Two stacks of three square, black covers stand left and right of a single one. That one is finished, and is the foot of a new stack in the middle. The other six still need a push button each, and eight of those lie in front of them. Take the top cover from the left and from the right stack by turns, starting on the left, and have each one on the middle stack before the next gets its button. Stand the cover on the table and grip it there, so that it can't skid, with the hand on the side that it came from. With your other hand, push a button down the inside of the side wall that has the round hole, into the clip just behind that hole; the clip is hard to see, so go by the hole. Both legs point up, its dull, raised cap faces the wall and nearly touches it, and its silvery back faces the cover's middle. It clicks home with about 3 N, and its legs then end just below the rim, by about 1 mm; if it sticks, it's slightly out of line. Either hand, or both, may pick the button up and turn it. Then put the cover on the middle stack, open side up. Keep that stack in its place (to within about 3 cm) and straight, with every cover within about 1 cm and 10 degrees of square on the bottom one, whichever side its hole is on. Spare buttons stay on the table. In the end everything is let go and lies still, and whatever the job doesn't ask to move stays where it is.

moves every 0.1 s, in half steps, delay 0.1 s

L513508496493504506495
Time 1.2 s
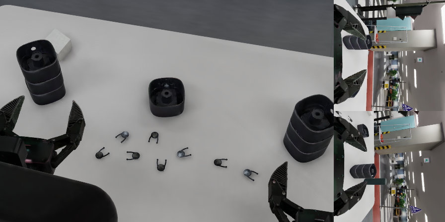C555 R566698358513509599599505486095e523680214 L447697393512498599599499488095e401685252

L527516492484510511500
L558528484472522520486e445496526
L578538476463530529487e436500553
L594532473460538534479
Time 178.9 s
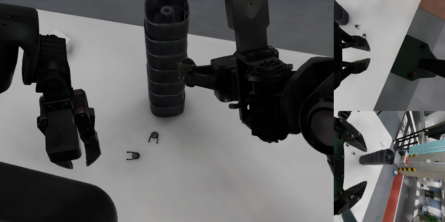C555 R521669391481557580597500524094e572657279 L460715361503599488402500480026e383618342

done
